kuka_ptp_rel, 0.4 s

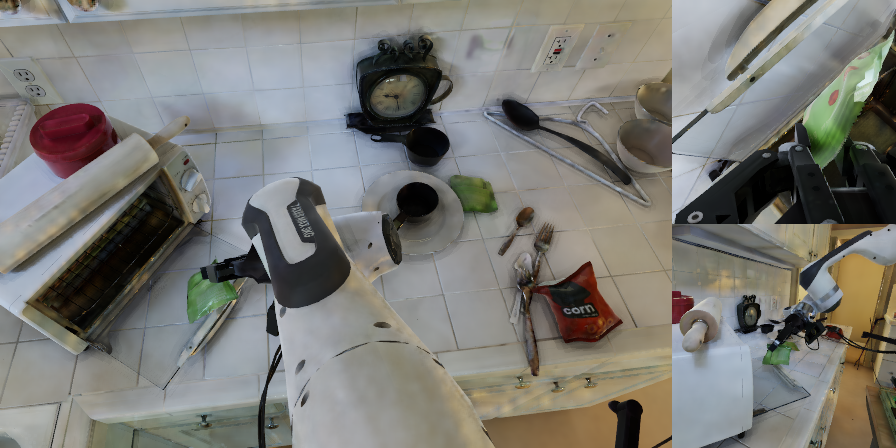R joints 4 -5 -4 -138 77 129 -71, 541 155 98, 33 77 -55, -42 64 64, 22. Camera 171 33 763, 52 -13 -84, -24 -97 0

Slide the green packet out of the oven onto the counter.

PTP_REL {A1 -4.87, A2 -4.99, A3 -4.36, A4 -7.38, A5 -7.00, A6 -4.68, A7 7.40}
GRIP(0.0)
